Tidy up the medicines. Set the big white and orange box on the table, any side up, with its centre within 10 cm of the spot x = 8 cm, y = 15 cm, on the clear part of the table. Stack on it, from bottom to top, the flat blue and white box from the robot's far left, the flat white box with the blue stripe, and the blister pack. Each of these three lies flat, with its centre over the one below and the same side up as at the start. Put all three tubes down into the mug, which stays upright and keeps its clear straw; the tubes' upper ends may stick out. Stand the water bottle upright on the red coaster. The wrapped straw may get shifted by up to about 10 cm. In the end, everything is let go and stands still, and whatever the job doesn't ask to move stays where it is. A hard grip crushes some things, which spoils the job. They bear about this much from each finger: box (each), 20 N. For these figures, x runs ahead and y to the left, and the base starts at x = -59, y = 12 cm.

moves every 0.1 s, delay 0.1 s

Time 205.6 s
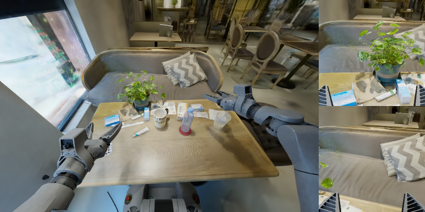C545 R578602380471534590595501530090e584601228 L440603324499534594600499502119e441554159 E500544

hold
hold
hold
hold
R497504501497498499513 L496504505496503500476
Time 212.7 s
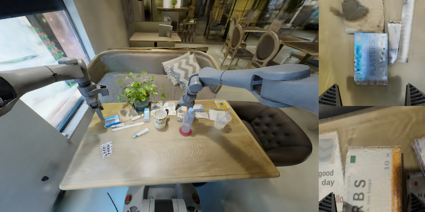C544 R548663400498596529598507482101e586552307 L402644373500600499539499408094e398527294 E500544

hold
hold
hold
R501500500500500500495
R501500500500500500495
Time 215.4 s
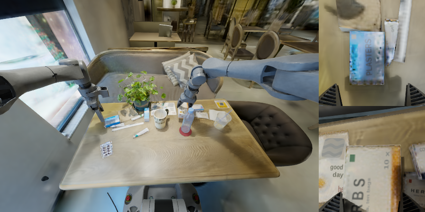C545 R547651397496596527599506491079e591545308 L402645372500600498539499408094e398526295 E500544

R493472503501495501500 L499499502
R489466498501492501500 L499502498
R486459498501491501500 L499503497
R491470500501494500500 Le504489504
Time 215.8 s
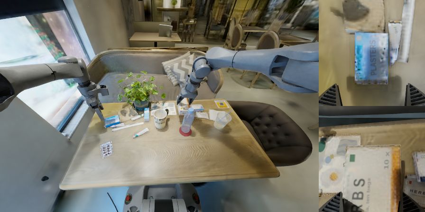C545 R545640396493596526600507501079e593539308 L402644373499600499539500408094e398524296 E500544

R489471499501494500500 Le505488504
R484467494501492501500 L500493507
R481462494501491501500
R488473497501495501500 L499502497
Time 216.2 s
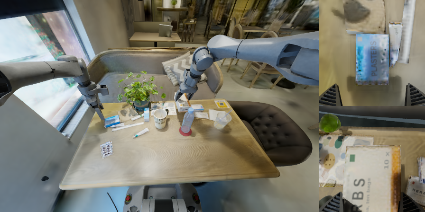C545 R540629394491596525599506511079e594534309 L402644374500600500539500408094e399522296 E500544

R485475495501494501500 L499502497
R479473489501492500500 Le504491504
R475468487501491501500 Le505491504
R483477493501494501500 L500494506
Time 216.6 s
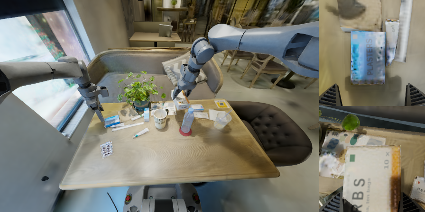C545 R535621390489596525598506519079e594529309 L402646372500600498539498408094e400521297 E500544

R483482491501494500500e499482501
R475482483501492500500e499480501 L499502498
R469477482501491501500 L499502498
R480484489501494501500
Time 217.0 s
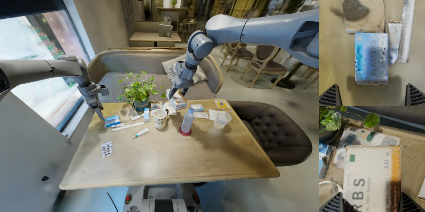C545 R527615384486596523595507529079e594524310 L402644373500600499539500408094e400520297 E500544

R481492486501494500500 Le504492503
R475494480501492500500 Le505492503
R470493477501491501500e497487501 L500494505
R479493485501494501500e497486500
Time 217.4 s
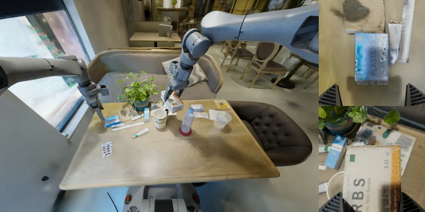C545 R519612377484596522592506539079e593521310 L402644373500600499539500408094e401518298 E500544

R481496485501494501500 L499502497
R477502479500492501500 L499501498
R475506473500491500500
R482503482500494500500
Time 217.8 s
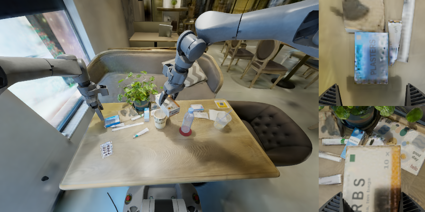C545 R510613368481596520587507549079e592519310 L402644373500600499539499408094e401518298 E500544

R483506482501494501500 Le505494503
R481511477501492501500 Le505493504
R479514471500491501500 L500495505
R485508482500494501500
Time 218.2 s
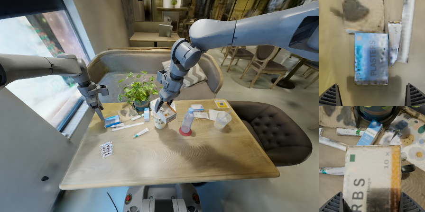C545 R503617359479596518581506558079e592520311 L402644373500600499539500408094e402516299 E500544

R486510481500494501500 L499507498
R485515477500492501500e498504501 L499512498
R482519470500491501500e497507501 L500516497
R489513481500494500500 L501514495
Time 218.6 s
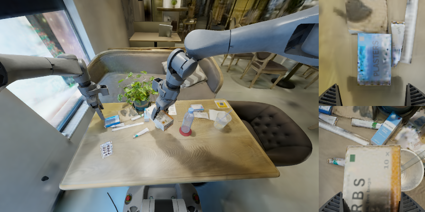C545 R499622352477596516576507565079e591522311 L402644375499600500539501408094e403517299 E500544

R491515480499494500500 L501516496
R491520476500492500500 L501520496
R489524470499491501500 L501524495
R491516479499494501500 L501518495
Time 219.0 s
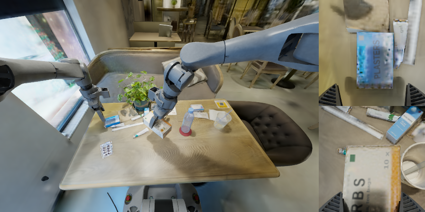C545 R495630342476596514567506574079e590527311 L402650375499600500539501408094e404520301 E500544

R493517480500494500500 L501517495
R492522478500492500500 L501519496
R491527472499491501500 L501522495
R494518480499494501500e500518498 L501516495
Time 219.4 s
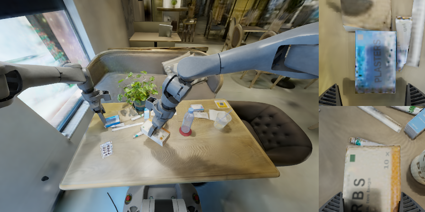C545 R492639334475596512559506580079e589532311 L402656375499600500539501408094e406523302 E500544

R495519480499494501500e499520497 L501515495
R495525481500493500500 L502517497
R495528476499492500500 L502519496
R496517483499495500500 L501514495
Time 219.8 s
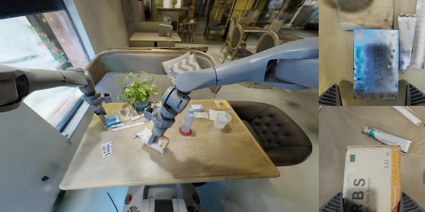C545 R491646328474596510553506585078e589538310 L401660375499600500539500408094e407526303 E500544

R497515489499496501500 L501512495
R497517493500495501500 L501512497
R498518492499496500500 L501512497
R498514494499497500500 L502511496
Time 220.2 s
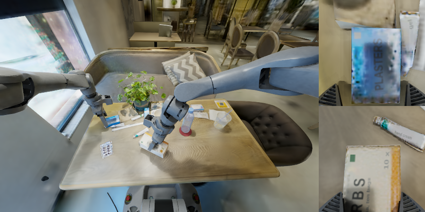C545 R490654323473596507546506589078e588543309 L401664374499600500539500408094e409529304 E500544

R499509495 L502509496
R500508497e500510497 L501508496
R499508499e500510497 L501508497
R499506499 L501508497
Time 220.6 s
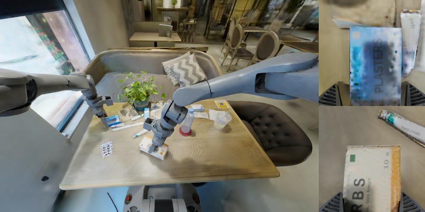C545 R490659322473596506543507590078e587546309 L402666374499600500539500408094e410530304 E500544

R498504500 L501507497
R498504500 L501506497
R498505500 L501506497
R498505499 L501507497
